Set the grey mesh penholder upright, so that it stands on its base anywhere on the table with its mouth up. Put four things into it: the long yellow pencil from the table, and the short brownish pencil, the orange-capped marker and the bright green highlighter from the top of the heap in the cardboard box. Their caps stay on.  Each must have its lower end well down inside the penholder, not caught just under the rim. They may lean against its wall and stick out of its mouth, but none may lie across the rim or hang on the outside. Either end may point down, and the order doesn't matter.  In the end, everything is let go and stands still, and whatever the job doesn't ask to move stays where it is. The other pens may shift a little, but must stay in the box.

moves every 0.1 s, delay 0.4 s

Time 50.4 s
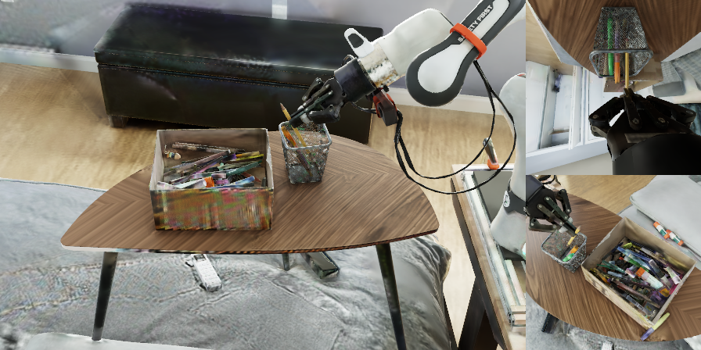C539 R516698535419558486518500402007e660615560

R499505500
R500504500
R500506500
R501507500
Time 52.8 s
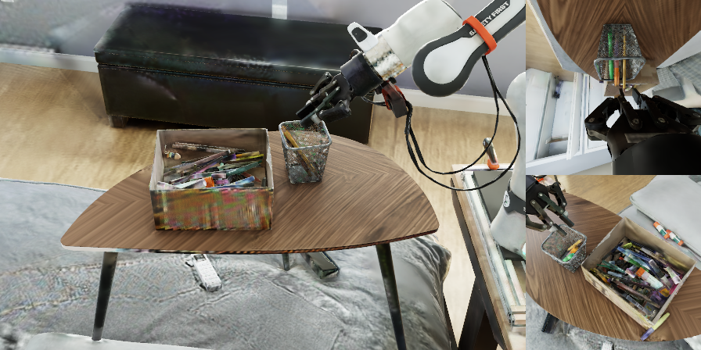C539 R521696536426566486518499402028e671614548

R500504499
R500497500
hold
hold
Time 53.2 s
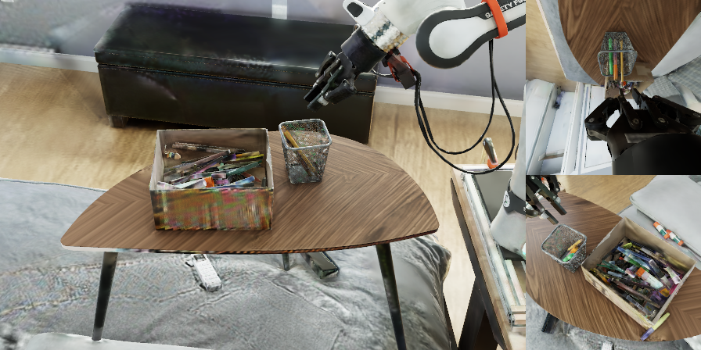C539 R525689537436576489517500401028e679616532

hold
hold
hold
hold
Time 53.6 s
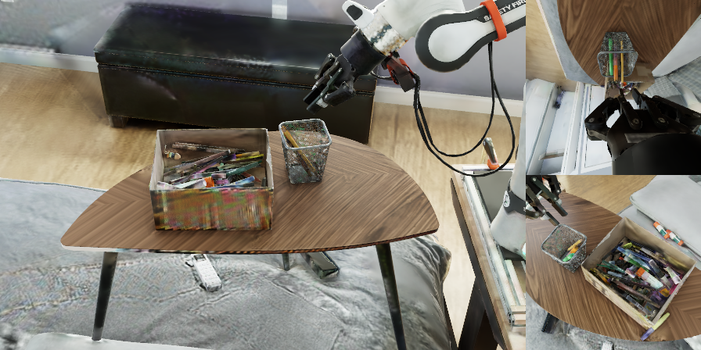C539 R524689537435575489517500401028e679616532

hold
hold
hold
hold
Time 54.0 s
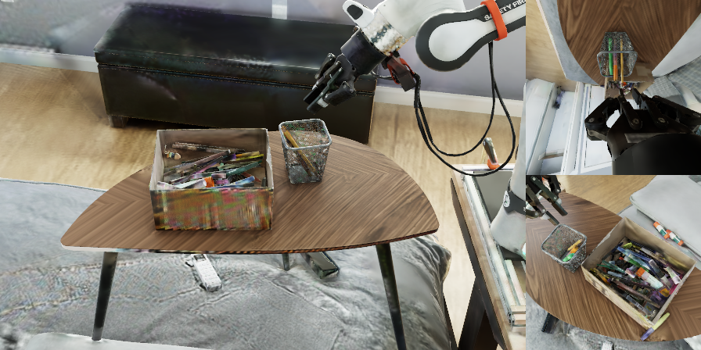C539 R525689537435575489517500402028e679616532

hold
hold
hold
hold
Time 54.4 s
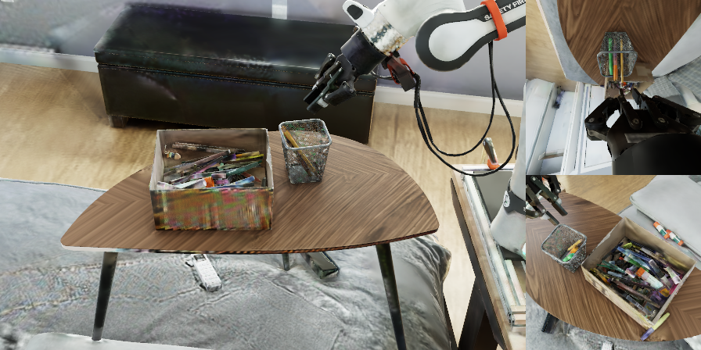C539 R525689537435575489517500402028e679616532

hold
hold
hold
hold
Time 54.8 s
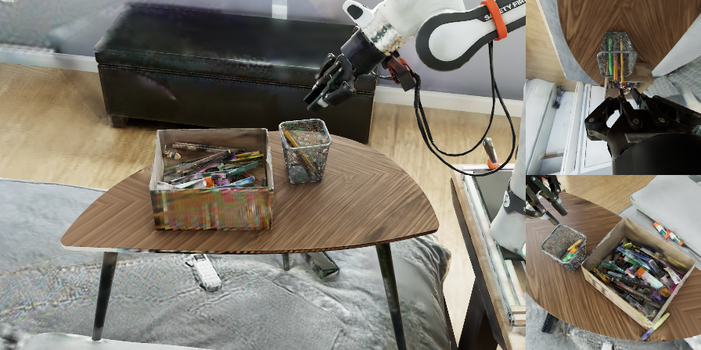C539 R525689537435575489517500402028e679616532

done
